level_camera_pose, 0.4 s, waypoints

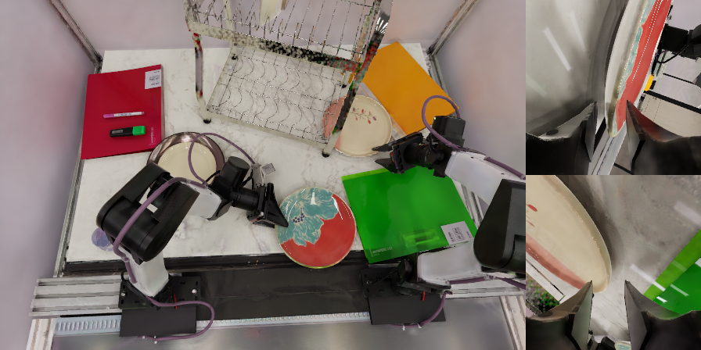R 342 776 352, -23 83 51, 31 55 -77, 32. L 53 794 157, 89 43 -16, 43 -90 -4, 28. Camera 815, 1 94 35, 100 -1 0
R585694338477583551531555423032 L513699289589543484543410496028

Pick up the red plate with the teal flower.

R584700341477583551531556423026 L513701291588546488546411496000
